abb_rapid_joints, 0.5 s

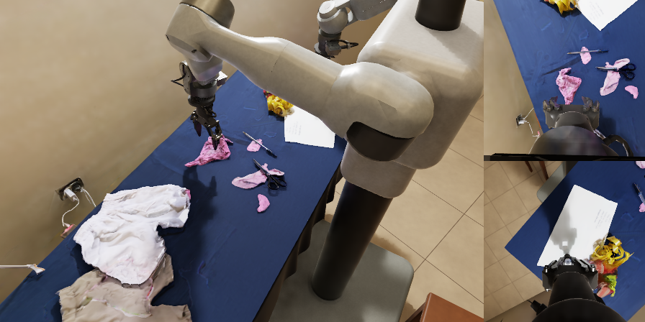R joints 41 5 -108 107 -21 15 -56, 314 -421 45, 0 -1 -100, 71 71 0, 21. L joints -40 -88 114 -73 -56 24 41, 503 37 75, 0 1 -100, -95 30 0, 84. Camera -29 694 935, 34 -56 -75, -85 -52 0
T_ROB_R: MoveAbsJ [41.2,4.9,-107.6,107.0,-20.8,14.5,-56.3], vmax, fine, tool0;
T_ROB_R: g_MoveTo 21.4;
T_ROB_L: MoveAbsJ [-40.3,-87.7,114.5,-73.1,-56.5,24.3,40.8], vmax, fine, tool0;
T_ROB_L: g_MoveTo 84.0;

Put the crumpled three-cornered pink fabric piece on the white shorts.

T_ROB_R: MoveAbsJ [41.0,5.2,-107.8,106.9,-20.8,14.3,-56.2], vmax, fine, tool0;
T_ROB_R: g_MoveTo 41.2;
T_ROB_L: MoveAbsJ [-40.0,-87.5,114.5,-73.0,-56.9,24.0,40.4], vmax, fine, tool0;
T_ROB_L: g_MoveTo 82.8;
